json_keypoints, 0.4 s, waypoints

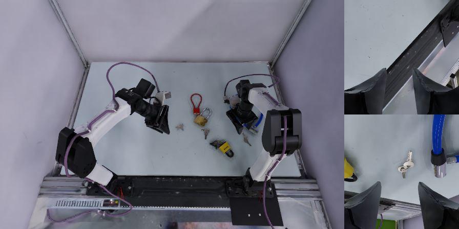R 269 -307 65, -6 -4 -100, 48 -88 1, 53. L 206 65 170, -3 -65 -76, -42 -68 60, 35. Camera -186 26 966, 51 1 -86, 1 -100 0
{"right": {"points": [276.0, -302.2, 184.6, 251.1, -275.0, 64.7, 286.3, -339.1, 65.2]}, "left": {"points": [209.9, 143.6, 261.1, 194.8, 46.3, 187.2, 218.1, 83.9, 153.7]}}

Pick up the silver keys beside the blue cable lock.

{"right": {"points": [288.5, -314.0, 160.4, 268.9, -298.7, 40.8, 291.1, -339.0, 40.8]}, "left": {"points": [210.1, 143.5, 261.0, 195.0, 46.1, 187.1, 218.3, 83.8, 153.5]}}
